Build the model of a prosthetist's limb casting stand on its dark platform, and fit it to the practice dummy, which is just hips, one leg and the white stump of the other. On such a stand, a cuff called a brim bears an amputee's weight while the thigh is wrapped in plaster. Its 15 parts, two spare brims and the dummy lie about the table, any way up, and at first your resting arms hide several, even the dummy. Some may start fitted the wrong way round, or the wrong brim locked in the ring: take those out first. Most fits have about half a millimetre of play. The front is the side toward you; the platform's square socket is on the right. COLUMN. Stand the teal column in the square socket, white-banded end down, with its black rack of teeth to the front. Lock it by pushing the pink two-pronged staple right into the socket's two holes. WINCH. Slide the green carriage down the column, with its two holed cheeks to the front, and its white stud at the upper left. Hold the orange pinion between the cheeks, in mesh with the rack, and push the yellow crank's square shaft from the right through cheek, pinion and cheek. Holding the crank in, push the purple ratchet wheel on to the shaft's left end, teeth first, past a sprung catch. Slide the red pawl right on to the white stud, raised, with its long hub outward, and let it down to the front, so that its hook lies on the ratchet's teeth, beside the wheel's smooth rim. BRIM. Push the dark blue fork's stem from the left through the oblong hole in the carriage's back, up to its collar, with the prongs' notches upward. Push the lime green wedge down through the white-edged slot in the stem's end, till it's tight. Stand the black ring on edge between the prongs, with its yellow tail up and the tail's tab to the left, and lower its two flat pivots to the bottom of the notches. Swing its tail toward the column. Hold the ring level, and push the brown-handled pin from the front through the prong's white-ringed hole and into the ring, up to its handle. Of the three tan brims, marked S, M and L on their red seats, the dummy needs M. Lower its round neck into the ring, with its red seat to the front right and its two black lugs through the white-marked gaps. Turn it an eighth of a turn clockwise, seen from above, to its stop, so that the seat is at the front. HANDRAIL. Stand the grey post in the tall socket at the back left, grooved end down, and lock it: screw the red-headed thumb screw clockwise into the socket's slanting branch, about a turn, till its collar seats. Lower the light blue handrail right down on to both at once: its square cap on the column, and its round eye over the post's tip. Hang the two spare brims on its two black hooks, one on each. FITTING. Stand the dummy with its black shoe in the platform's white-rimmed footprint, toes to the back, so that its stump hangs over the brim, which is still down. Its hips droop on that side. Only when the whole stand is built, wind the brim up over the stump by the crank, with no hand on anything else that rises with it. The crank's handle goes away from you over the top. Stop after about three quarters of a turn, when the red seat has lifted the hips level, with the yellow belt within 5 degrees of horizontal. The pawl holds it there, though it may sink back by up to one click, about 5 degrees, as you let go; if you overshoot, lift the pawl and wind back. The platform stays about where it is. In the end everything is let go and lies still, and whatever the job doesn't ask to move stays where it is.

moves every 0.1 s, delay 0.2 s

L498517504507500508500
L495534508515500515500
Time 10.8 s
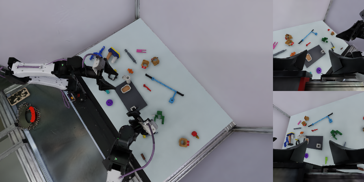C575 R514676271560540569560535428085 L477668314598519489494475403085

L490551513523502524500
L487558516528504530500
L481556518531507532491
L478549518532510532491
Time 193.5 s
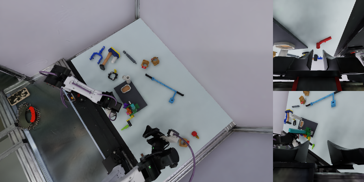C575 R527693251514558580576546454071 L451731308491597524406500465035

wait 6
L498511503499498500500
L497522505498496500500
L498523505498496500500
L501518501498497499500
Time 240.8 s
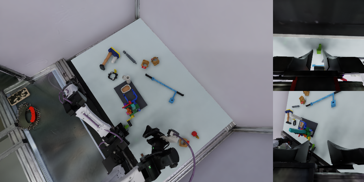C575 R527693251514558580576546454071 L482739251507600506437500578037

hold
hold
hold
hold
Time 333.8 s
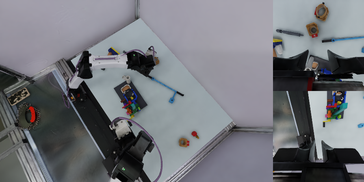C575 R491675242471583548589505545024 L514714353527584546583503445074

R544498523515542515500 L511518535506488495500
R552499525517543514500 L509516528505492497500
R561504526519542513500 L508507521505495497500
R566507525520541511500 L507502517505496497500
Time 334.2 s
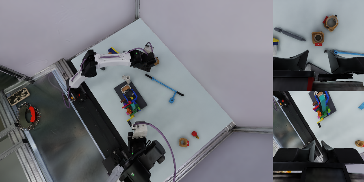C575 R501677243483576562598519504024 L515722362522582552592501460074

R563511524520536509500 L506498515506496497500
R559513524519532507500 L505498514505496497500
R548512523518524505500 L504498514505496498500
R540511521517519503500 L503498514505496498500
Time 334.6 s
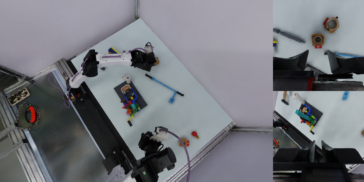C575 R516685245501569572588533467024 L516723364522582552592500461074

R528508518514513502500 L503499513505496499500
R519509515511509502500 L502499510504497499500
R514500513509505500500 L502500505
R513495511508503498500
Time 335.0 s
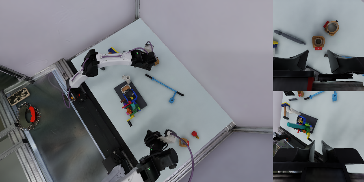C575 R524694248511564576577543453024 L517723366522580556593500463074

R512490510507501497500
R510490509506500497500
R509491508506500497500
R508492507505500497500
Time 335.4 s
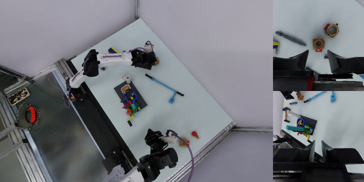C575 R525695249513562578575546451024 L517723367521579558593501464074

R508493506505500497500
R506495504503500498500
R504497502
R502500501
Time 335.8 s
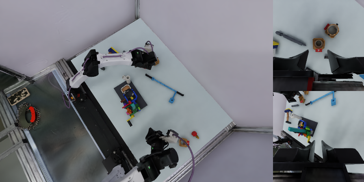C575 R526693251514558580576546453024 L517723367521579558593501465074

hold
hold
hold
hold
